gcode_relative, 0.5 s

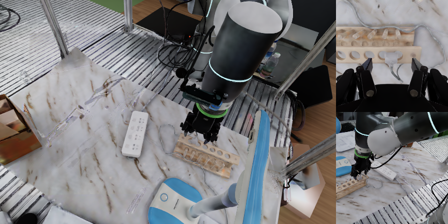R 481 190 117, 0 0 -100, 14 -99 0, 68. Camera 850 205 692, -57 -22 -79, -49 86 12

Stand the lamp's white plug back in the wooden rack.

G91 G1 X-29.5 Y-13.5 Z46.7 A-0.6 B0.7 C0.0 S96.3
